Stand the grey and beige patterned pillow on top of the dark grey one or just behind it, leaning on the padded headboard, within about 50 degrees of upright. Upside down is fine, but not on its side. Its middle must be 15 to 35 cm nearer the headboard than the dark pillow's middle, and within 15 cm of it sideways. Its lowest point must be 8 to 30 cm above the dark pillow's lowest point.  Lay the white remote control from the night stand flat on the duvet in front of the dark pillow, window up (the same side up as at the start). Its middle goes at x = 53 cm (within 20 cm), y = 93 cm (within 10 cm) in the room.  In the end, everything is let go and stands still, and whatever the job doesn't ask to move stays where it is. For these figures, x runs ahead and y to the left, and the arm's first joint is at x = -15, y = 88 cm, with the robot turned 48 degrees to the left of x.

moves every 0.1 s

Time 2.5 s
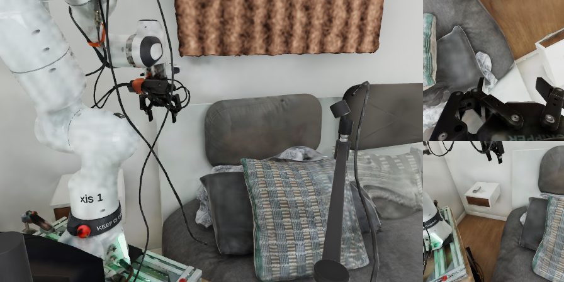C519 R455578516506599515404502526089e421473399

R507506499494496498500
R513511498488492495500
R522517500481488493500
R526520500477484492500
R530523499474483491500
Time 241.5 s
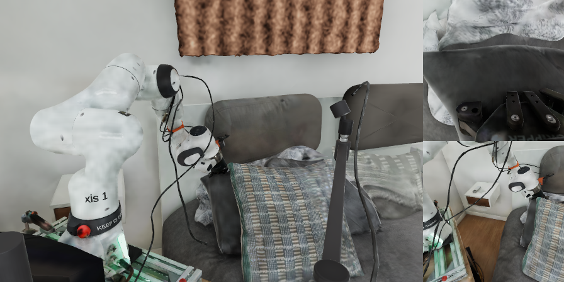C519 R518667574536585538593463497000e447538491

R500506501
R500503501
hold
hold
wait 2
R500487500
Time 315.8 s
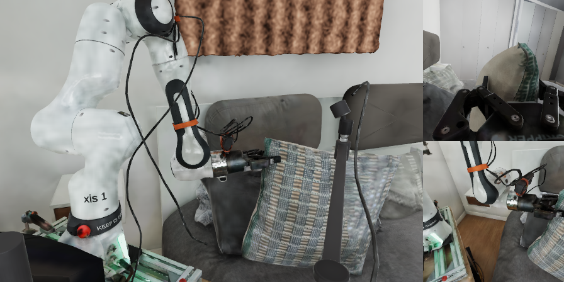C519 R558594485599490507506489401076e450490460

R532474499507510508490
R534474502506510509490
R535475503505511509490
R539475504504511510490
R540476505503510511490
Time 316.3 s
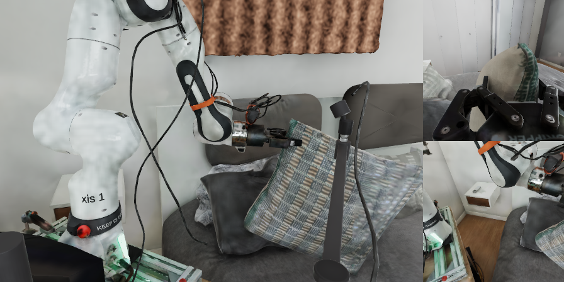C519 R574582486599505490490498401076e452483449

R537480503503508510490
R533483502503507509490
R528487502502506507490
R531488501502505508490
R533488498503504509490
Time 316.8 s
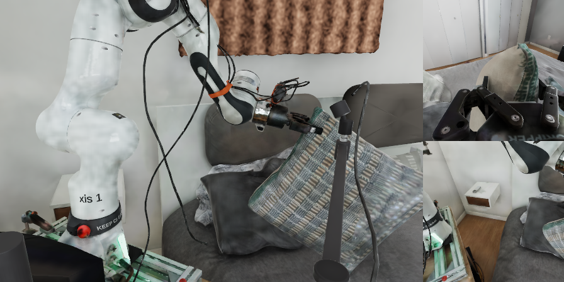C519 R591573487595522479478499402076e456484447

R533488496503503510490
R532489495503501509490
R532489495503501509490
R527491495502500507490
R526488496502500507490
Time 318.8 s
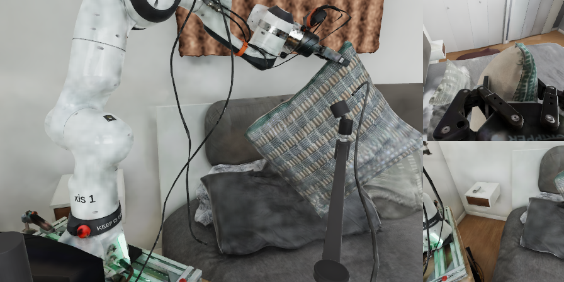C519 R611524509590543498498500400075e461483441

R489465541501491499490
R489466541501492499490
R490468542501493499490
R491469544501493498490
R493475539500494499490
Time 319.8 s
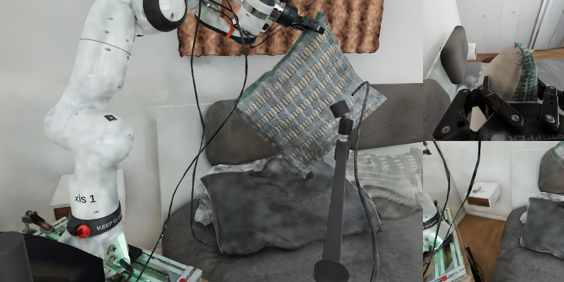C519 R598499549589540521523500403075e463488450

R494486534501497499490
R494488534500498499490
R495490531500498499490
R495492528
R497493523501499500490
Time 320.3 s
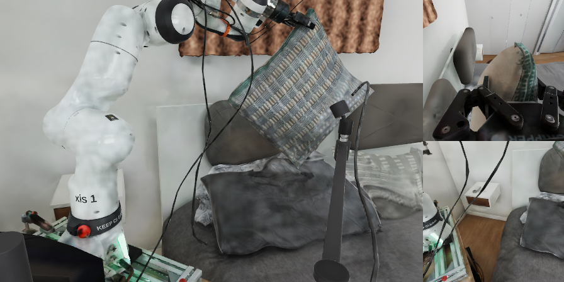C519 R594495564589539524526499403075e466495458

R497494521
R498496514
R499496511501499499490
R499496510
R499496512
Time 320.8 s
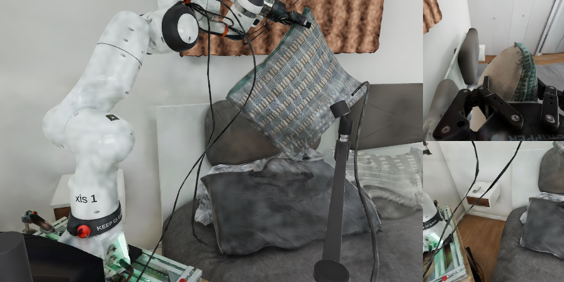C519 R592494570589539525527499404075e467500462

R499498511
R499497507
R499497507
R499498508
R499498509
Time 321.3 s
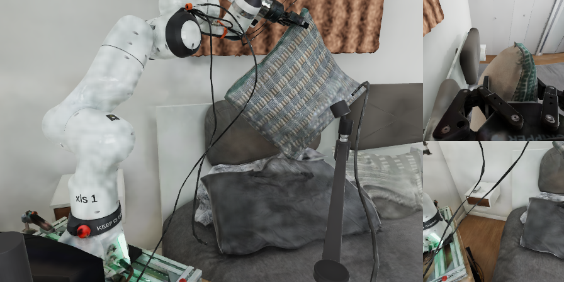C519 R591494573589539524527499404075e468503465

R500497507
R500497503
R501497501
R501498501
R501498501
R500497502
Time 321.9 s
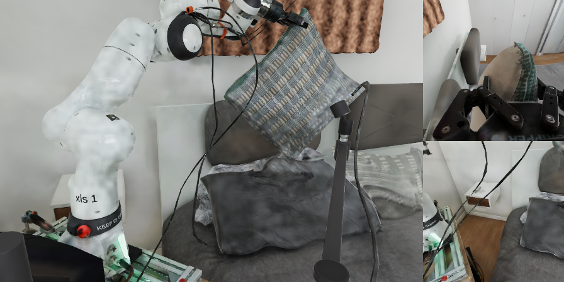C519 R591494575589539524527499404075e469505466

R500498502
hold
hold
hold
hold
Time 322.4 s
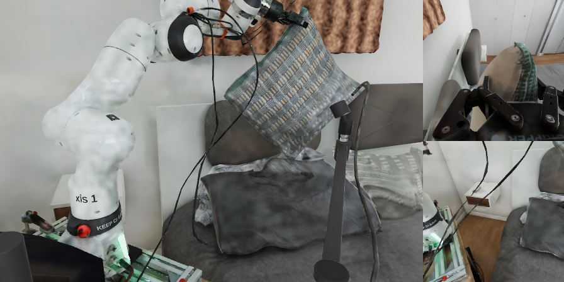C519 R591494575589539525527500404075e469506467

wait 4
R501502501501500500490
R501503503
R501504505502500501490
R501504505
R501504503
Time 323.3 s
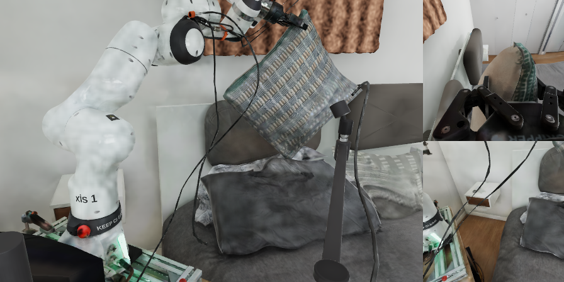C519 R591495577588539526527502404075e470508468

R501505502501500500490
R501505501
R501506501
R501506499
R500505499
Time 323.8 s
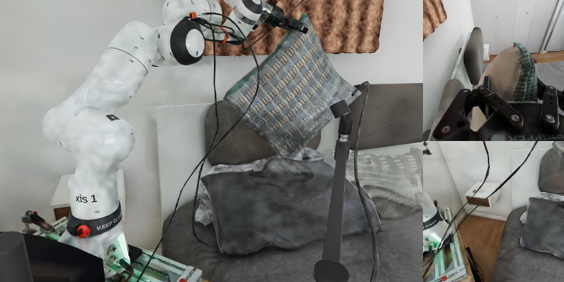C519 R592498578588539527528503404075e470508468

R500504499
R500506500
R500508500
R500510500
R500512499
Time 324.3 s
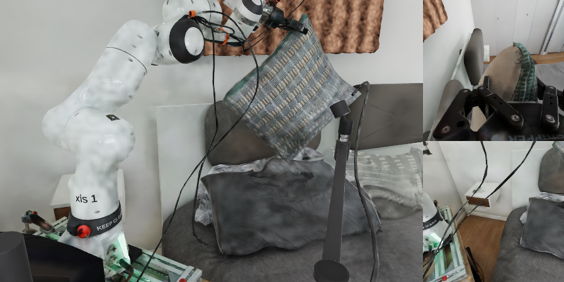C519 R592499578588538527528503404075e470507467

R500500500500500500490
R500500500
hold
R500503500
R500503500
R495503500500500499490
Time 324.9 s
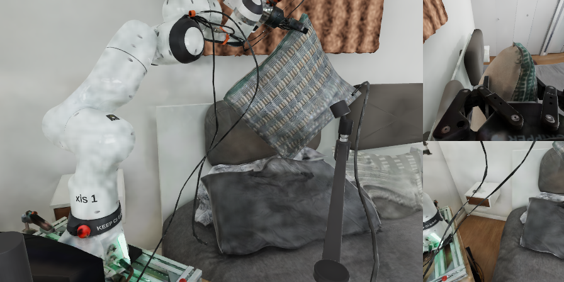C519 R592499578589537527528503404075e469506467

R490503500
R483503500500500497490
R479504500500501496490
R474505500500501495490
R471506499500501495490
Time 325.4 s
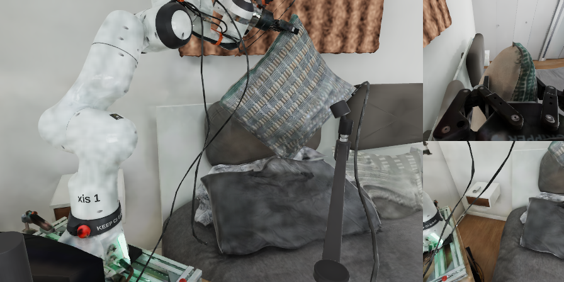C519 R582499579591531527528501404074e461498464

R467507500499500494490
R465508500499500493490
R477507498500500496490
R479508497500501496490
R474508500499500495490
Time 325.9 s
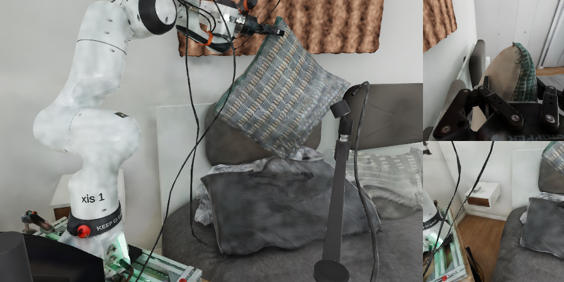C519 R568501580593522528529497404074e452490459

R476508501499500495490
R477509497500501496490
R476510498500500494490
R477510499499500495490
R476510498499501496490
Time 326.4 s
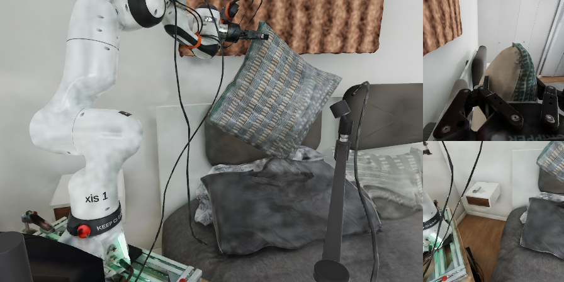C519 R555504581595514528529494405074e445486456

R476511499499500495490
R478510498499500495490
R477511498499500495490
R476512499499499495490
R479511498499500495490
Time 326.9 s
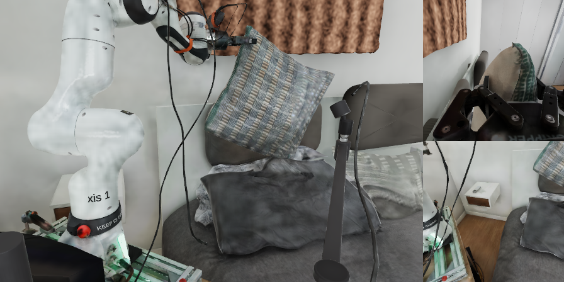C519 R542509582595505530530490405074e441483454

R478512498500500496490
R477513500499499494490
R479511499499499495490
R478513498499500495490
R478514499499499494490
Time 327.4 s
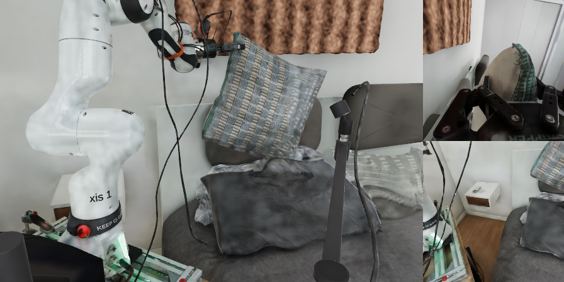C519 R530514583595497531531485406074e437483453

R480512499499499495490
R480515499499499494490
R481517501499498493490
R483515499499499494490
R485516500499499494490
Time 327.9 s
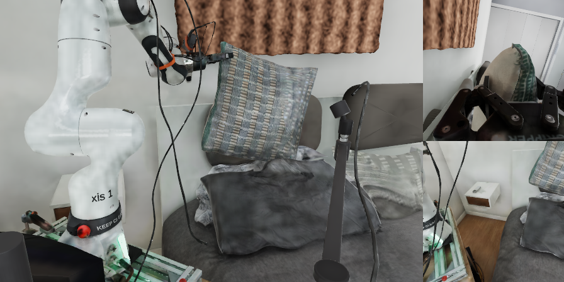C519 R520522584593488534531480407074e434483455

R489517502498498494490
R488521503498498492490
R489520503499499494490
R497516503499499495490
R502515504498499496490
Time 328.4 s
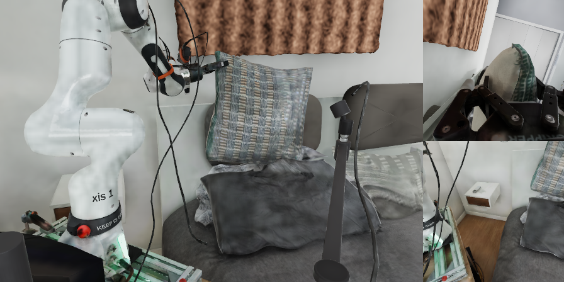C519 R515531586591480537531473409074e432486460

R508516505497498495490
R511515506497498496490
R510511504499499497490
R507508504499499498490
R505507504499499498490
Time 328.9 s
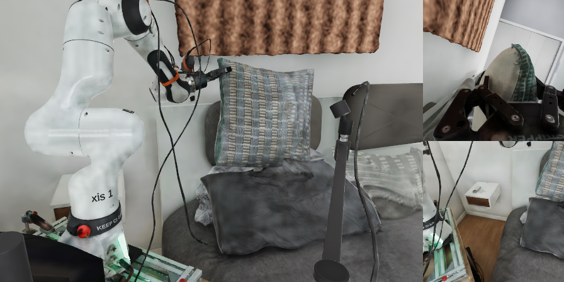C519 R519538589589476540531467411073e433490465

R507507502499499498490
R507504502
R503502502500499499490
R503502502500499498490
R504504502
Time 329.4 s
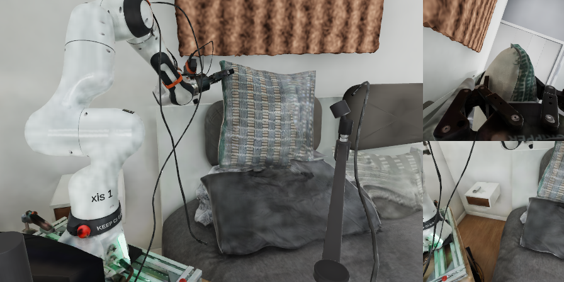C519 R521540590588475541531466411073e434492467

R506505502499499498490
R504502502
hold
hold
hold
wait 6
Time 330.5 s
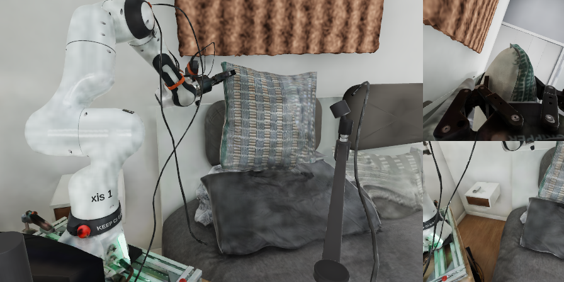C519 R523541591587474542531464412073e434493468

hold
R504502501
R508503503499500500490
R515507507498499499490
R519510510497499498490
R519514510497499498490
R517515510497498498490
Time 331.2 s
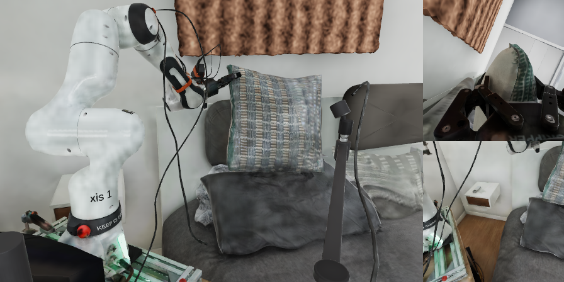C519 R530545594585472544531460414073e436498473

R516516510496498497490
R517518510496498497490
R510512507
R506511505498499499490
R505512504498499499490
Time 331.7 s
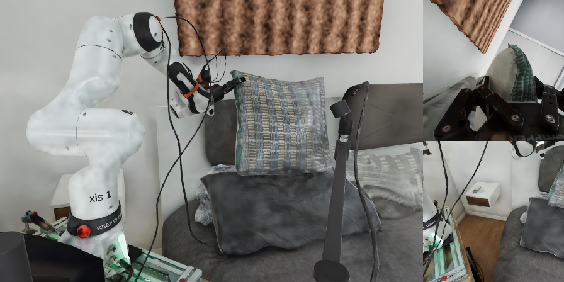C519 R534550598583471547531454417072e438503477

R507514504498499498490
R507513502498500498490
R505511501
R504511500498499499490
R504511500
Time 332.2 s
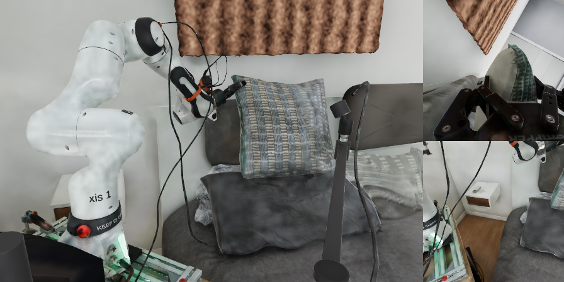C519 R535555599581469550531450419072e439506479

R504509499
R504509499499500500490
R504511499
R504511499
R504507499
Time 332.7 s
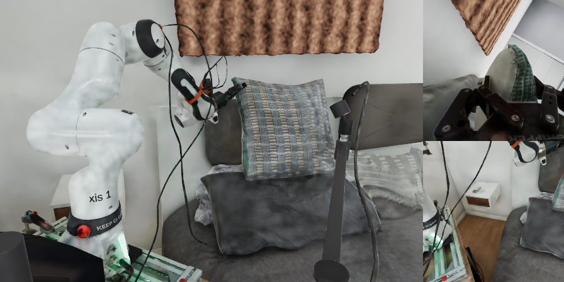C519 R536557599579468551530448420072e439508480

R503506499
R503506498
R503506498
R503506498
R503505498
R503505499
R502503500
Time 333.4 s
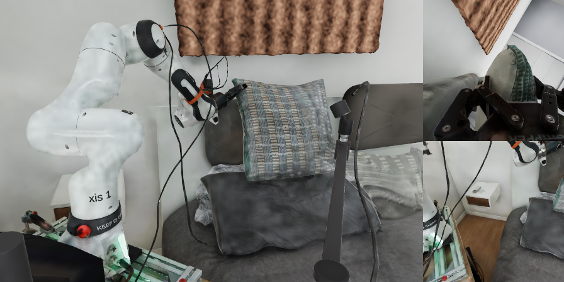C519 R536558599580468551531448420072e439508481

R501502500
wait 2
R502499501
R504498502
R505496504
R504496504499501501490
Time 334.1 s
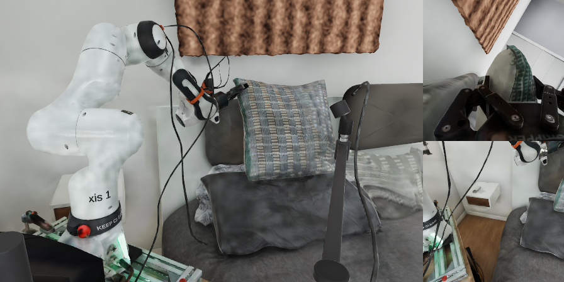C519 R538558600581469551531448420072e440509481

R503495505
R503494505
R503494505500500500490
R503494505
R503495505
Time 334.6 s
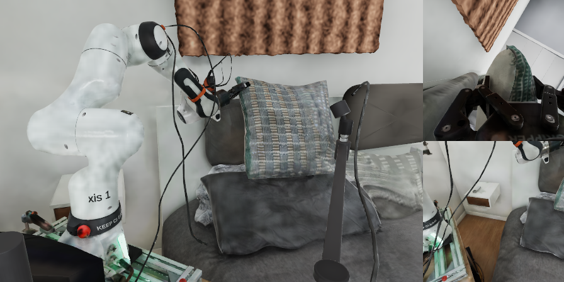C519 R540557601582471550531449420072e441509481

R504495505
R504496506
R504496506
R503497505501499500490
R503497504
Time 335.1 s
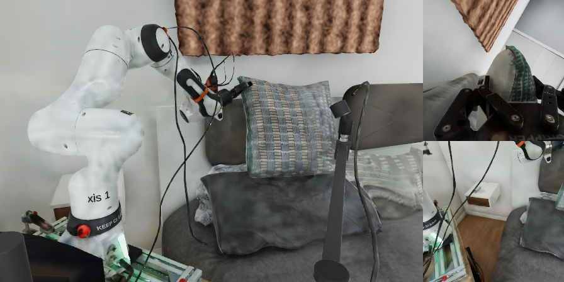C519 R543556603582471550532449420072e443511482

R499499502501498499490
R496500499
R494501497500498498490
R493500497
R495498498
